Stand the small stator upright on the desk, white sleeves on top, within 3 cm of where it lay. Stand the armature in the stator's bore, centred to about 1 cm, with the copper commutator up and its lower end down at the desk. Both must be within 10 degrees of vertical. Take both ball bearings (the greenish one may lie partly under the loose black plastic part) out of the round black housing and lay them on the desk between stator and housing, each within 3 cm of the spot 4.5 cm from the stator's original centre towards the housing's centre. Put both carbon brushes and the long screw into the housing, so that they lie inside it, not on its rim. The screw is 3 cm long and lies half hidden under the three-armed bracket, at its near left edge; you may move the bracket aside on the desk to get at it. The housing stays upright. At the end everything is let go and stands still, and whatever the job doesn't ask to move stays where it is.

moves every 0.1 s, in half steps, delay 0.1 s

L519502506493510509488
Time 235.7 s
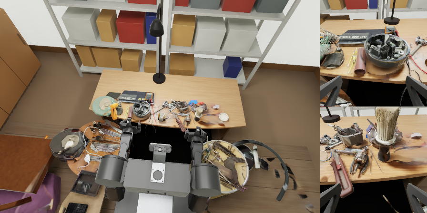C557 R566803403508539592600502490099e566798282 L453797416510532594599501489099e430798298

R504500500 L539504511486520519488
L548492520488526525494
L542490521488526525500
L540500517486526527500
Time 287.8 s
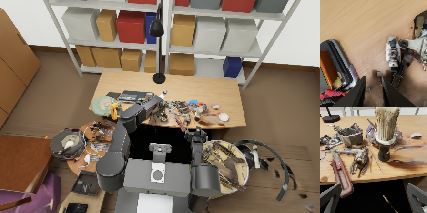C557 R566803403508539592600502490099e566798282 L502812466509587548580522445025e454737387

L504522498
L502516496
L502510496
L502506496
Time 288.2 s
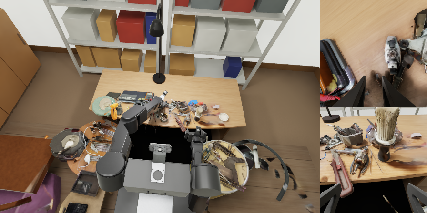C557 R566803403508539592600502490099e566798282 L502814466509587548580522445025e455737387

L502506496
L504506496
L504506496
L504504498
L504502498
hold
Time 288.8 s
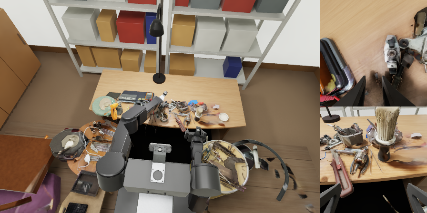C557 R566803403508539592600502490099e566798282 L502814466510587548580522445025e455738387

hold
hold
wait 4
L500508500500500500495
L500516498500500500495
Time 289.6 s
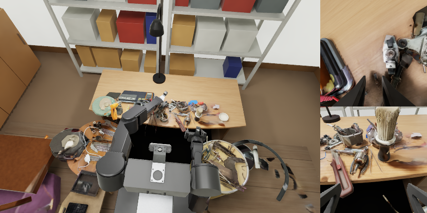C557 R566803403508539592600502490099e566798282 L503814466510587548580522444024e456738387

L498520496
L496518498
L494514502
L494512504
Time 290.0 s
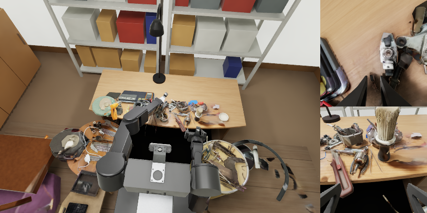C557 R566803403508539592600502490099e566798282 L503818465510587548580521444020e458739386

L494514502
L494514500
L492516501498498500495
L492514503500498500495
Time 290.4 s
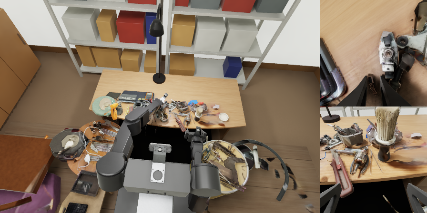C557 R566803403508539592600502490099e566798282 L503820465511587547580521444017e461740386

L492510503500498502495
L488508499498498502495
L488508499498498502495
L488508501500498502495
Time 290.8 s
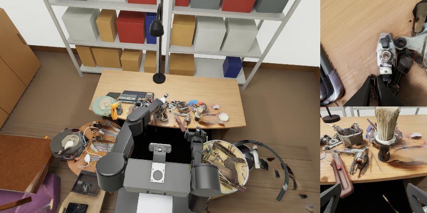C557 R566803403508539592600502490099e566798282 L504821465511587548580521444008e463740385

L484506501500498502495
L486506499498498502495
L492506499
L492506499
L490498503500498502509
L488492505
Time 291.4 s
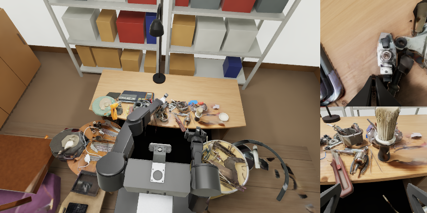C557 R566803403508539592600502490099e566798282 L504821465511587548580521444006e463740385

L495484508
L499476514
L503462518
L506452522
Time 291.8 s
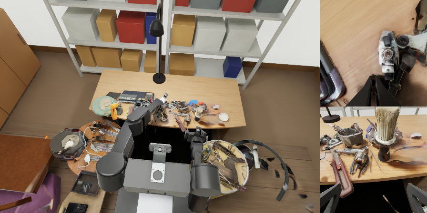C557 R566803403508539592600502490099e566798282 L503821465509588546580521444006e463740386

L512456519
L510460521506502496500
L511470515504502496500
L515472513
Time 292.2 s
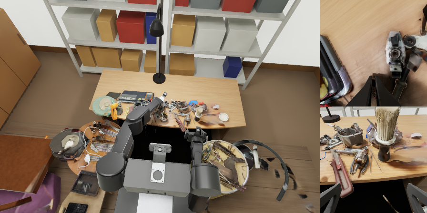C557 R566803403508539592600502490099e566798282 L501819466507588546581522445006e462738386

L515472513504502496500
L517472513504504496500
L513476511
L508486505
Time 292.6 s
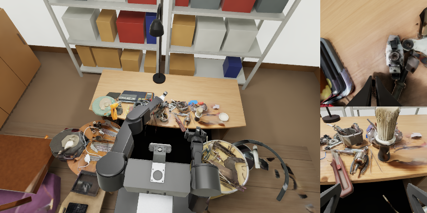C557 R566803403508539592600502490099e566798282 L502817467508588547580522445006e462737386

L504496500
L508498497
L506500498
hold
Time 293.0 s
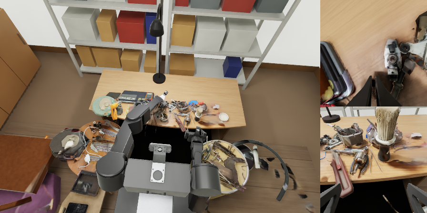C557 R566803403508539592600502490099e566798282 L503815468509588547580521444006e462737387

hold
L502476504500496500500
L507454509502492500500
L499434506506482498500
L488432497508470497500
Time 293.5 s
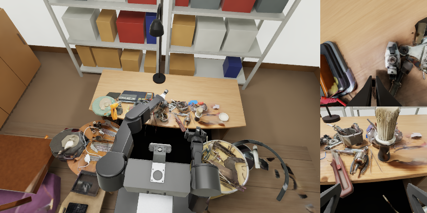C557 R566803403508539592600502490099e566798282 L503810468505587548584522450006e459736387

L475456470508476495500
L468476452506480496500
L470490452504488498500
L465506447502488500500
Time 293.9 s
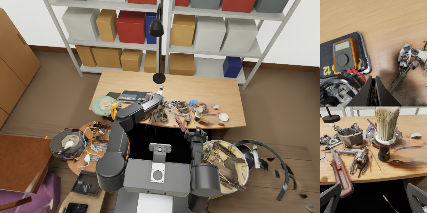C557 R566803403508539592600502490099e566798282 L495800465496584553593522472006e446735388

L461504443504482500500
L457502443504484498500e442534481
L457506447502484498500e450534480
L462510453502480498500
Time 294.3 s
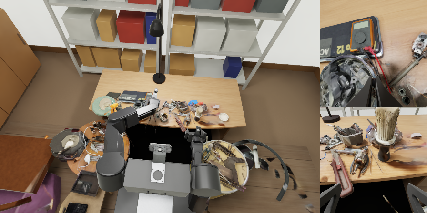C557 R566803403508539592600502490099e566798282 L485798456488583555597522487006e435739386

L471506462504486500500
L482506471502492500500
L482520479502484500500
L483528487504480502500
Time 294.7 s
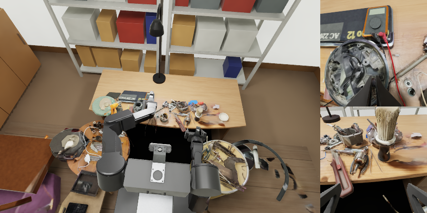C557 R566803403508539592600502490099e566798282 L479798450483582555598520500006e430742383

L489532491502482502500
L501524494500490500500
L496520502500494502500
L488524503500494504500
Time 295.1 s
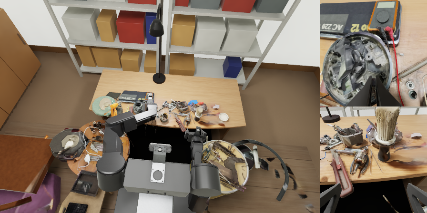C557 R566803403508539592600502490099e566798282 L479801448479581555598519509006e432745382

L488530503500494504500
L494530500
L494526500
L494518499
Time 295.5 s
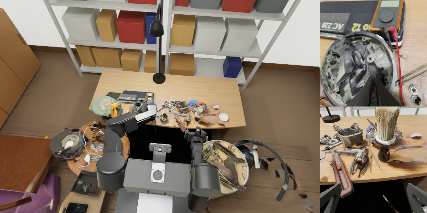C557 R566803403508539592600502490099e566798282 L478803449478580555597519511006e433747382

L494516497
L496514496498498502514
L496514496498498502510
L496514496
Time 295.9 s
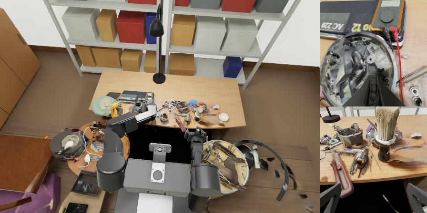C557 R566803403508539592600502490099e566798282 L477804449478580555597519511014e433747382

L496514496
L498510498
L500504500
hold
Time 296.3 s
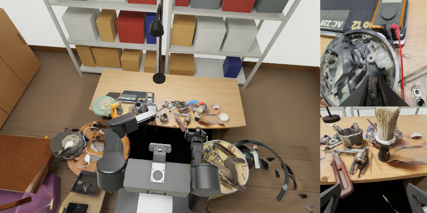C557 R566803403508539592600502490099e566798282 L477805449477581554597520512016e434748382

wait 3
L498484502
L496466504500498498500
L510450519509490491509
L525438536519482484509
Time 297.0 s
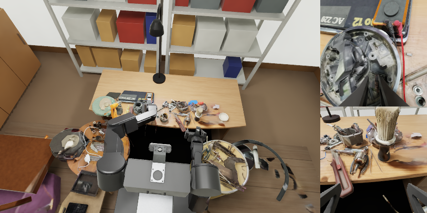C557 R566803403508539592600502490099e566798282 L476804449475581553597520515018e435748382

L552454542518482480505
L572474546515484483500
L555490538509484485500
L541514535507482485500
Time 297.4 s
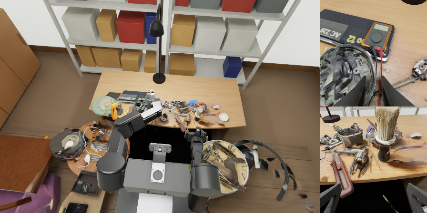C557 R566803403508539592600502490099e566798282 L489796458478576561596504528024e447749382

L535528539509478485500
L524542520501480488500
L516556501495488490500
L496554500500492494500
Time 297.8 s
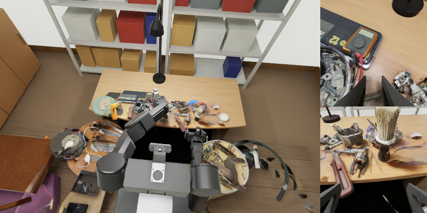C557 R566803403508539592600502490099e566798282 L496799464478573565593495537024e459751381

L480556498498490496500
L490550495498492496500
L504528496498496496500
L510520495
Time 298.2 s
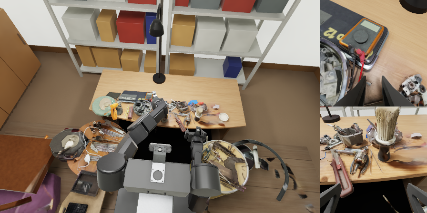C557 R566803403508539592600502490099e566798282 L493808464476573564591493541024e462754379

L502516500500498496500
L496522498
L498522496
L501520494
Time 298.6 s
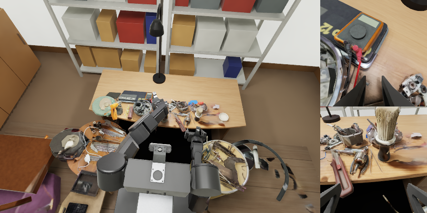C557 R566803403508539592600502490099e566798282 L494811464477573565591492542024e464754378

L504518496
L502518498
L500512498
L500506498
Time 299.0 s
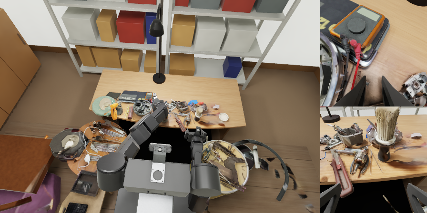C557 R566803403508539592600502490099e566798282 L494814464477573564591492542024e466755378

hold
hold
hold
hold
hold
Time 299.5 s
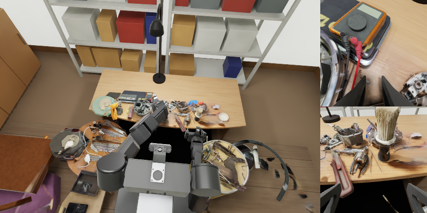C557 R566803403508539592600502490099e566798282 L494814464477574564590492542024e466755378

hold
hold
hold
L502508500
L502518500
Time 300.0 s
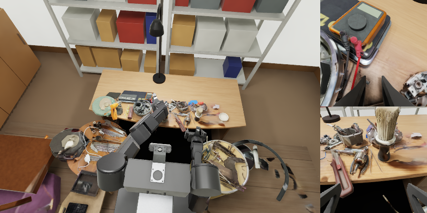C557 R566803403508539592600502490099e566798282 L494815464477573564590492542024e466755378

L502520498
L498518498
L496510500
L496510502
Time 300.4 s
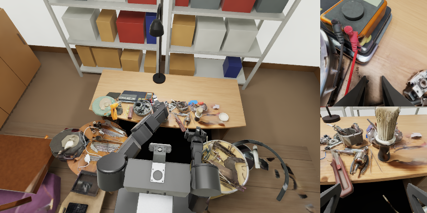C557 R566803403508539592600502490099e566798282 L495819463478574564591492542024e468754377

L496508500
L494508495
L498504496494504497500
L502504496488510495500
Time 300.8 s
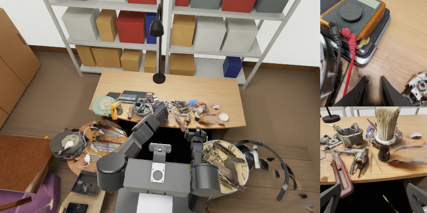C557 R566803403508539592600502490099e566798282 L496819464478574564591491541024e469753378

L498508496484518497500
L496506496484522499500
L496504496484522501500
L500506496484524501500
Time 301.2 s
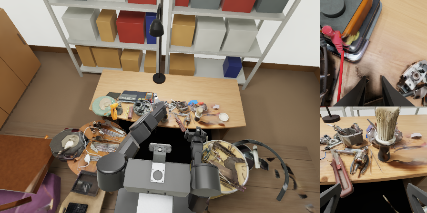C557 R566803403508539592600502490099e566798282 L498819463489582556595491531024e465752379

L501506494484524501500
L498504494486524503500
L496506494486524503500
L496508494486522505500
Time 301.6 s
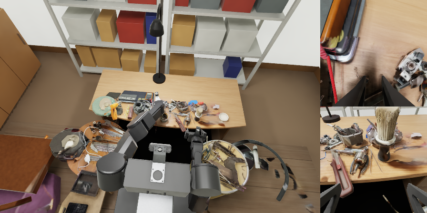C557 R566803403508539592600502490099e566798282 L500819462499588547599493515024e462750381

L496506494490518505500
L488506497491512507500
L484496501495506506500e495484508
L474486506500498506500
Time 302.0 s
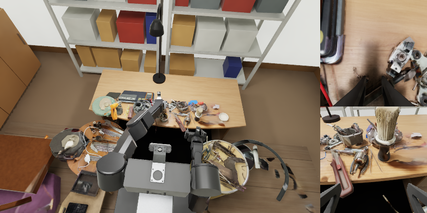C557 R566803403508539592600502490099e566798282 L503819461505592540600494502024e462748382

L478484504508488505500
L478484504514478503500
L499492492514478501500
L505494490514476501500
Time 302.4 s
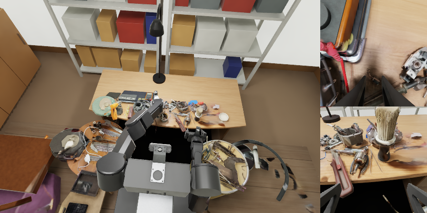C557 R566803403508539592600502490099e566798282 L496817462495589544599497517024e460748382

L509490493516478499500
L519488490516480497500
L519492490508490497500
L518498495
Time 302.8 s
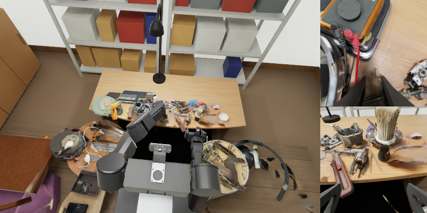C557 R566803403508539592600502490099e566798282 L495816461485585551594496534024e462751380

L510494501
L506496501
L504496502
L506494501
L504496502
L504496502
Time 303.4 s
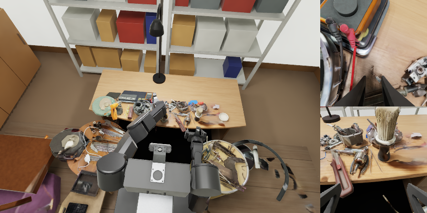C557 R566803403508539592600502490099e566798282 L496816460486585551594495534024e462752380

L504496500
L504496500
hold
hold
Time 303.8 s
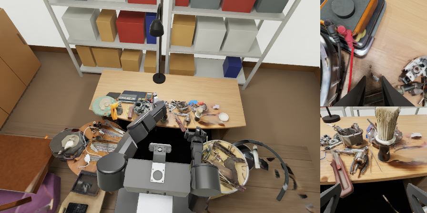C557 R566803403508539592600502490099e566798282 L497816460486584552594495534024e462752380

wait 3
L497506506506498501500
L493510513512496503500
L495518506508496501500
L494526500
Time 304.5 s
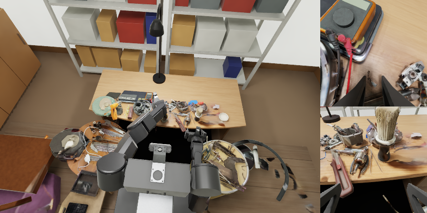C557 R566803403508539592600502490099e566798282 L497814463486580558594493533024e463752380

L488528499
L486526497496494500500
L490518501
L494518500
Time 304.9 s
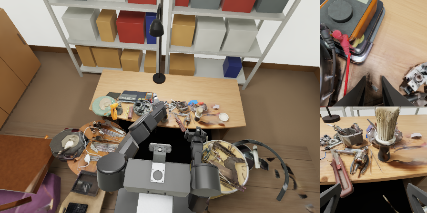C557 R566803403508539592600502490099e566798282 L496818463485580559594493533024e465753379

L494518499
L492510501
L490508501498496500495
L490508499498496500495
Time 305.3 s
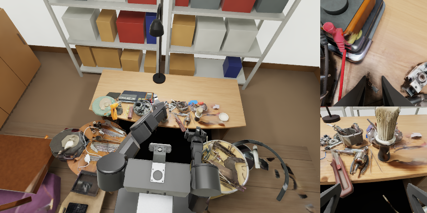C557 R566803403508539592600502490099e566798282 L497820463486580559594493533023e467752379

L490508497496496500495
L492506497496498500495
L492506497498498500495
L492504499498498500495
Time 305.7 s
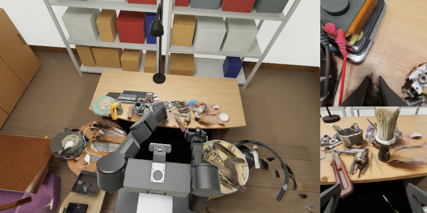C557 R566803403508539592600502490099e566798282 L496821463485580558594493534015e467752379

L494502500500498500495e500492504
L494504500500498500495
L494502500500502504495
L494502500500502504495
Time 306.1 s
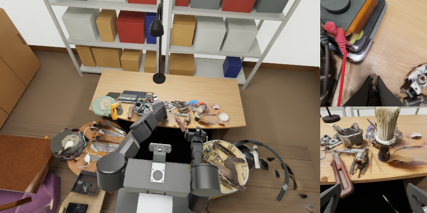C557 R566803403508539592600502490099e566798282 L497821464486580558593491535011e467751380

L496502500500500502495
L496496500500500500509
L494490504
L496480504
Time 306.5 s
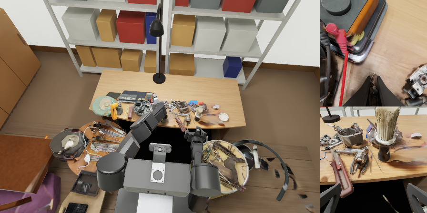C557 R566803403508539592600502490099e566798282 L496821463485580558594493535011e467751380

L494472504
L501460510
L513456507504504500500
L519466506504506498500
